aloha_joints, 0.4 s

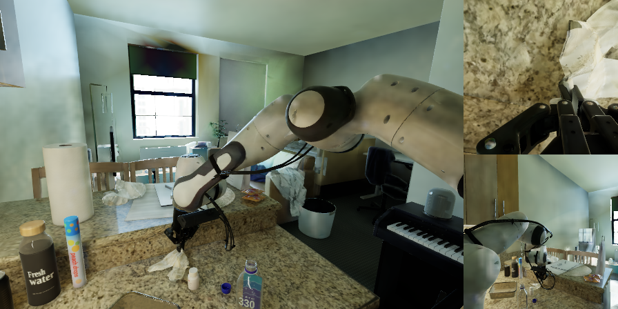R joints 5 62 19 -75 -20 141 16, 715 256 49, 8 9 -99, -22 97 7, 9. Camera -4 465 539, 85 -49 -19, -49 -87 3
[0.087, 1.077, 0.326, -1.312, -0.343, 2.468, 0.286, 0.10]

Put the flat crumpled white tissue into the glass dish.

[0.044, 0.773, 0.403, -1.587, -0.325, 2.396, 0.291, 0.00]
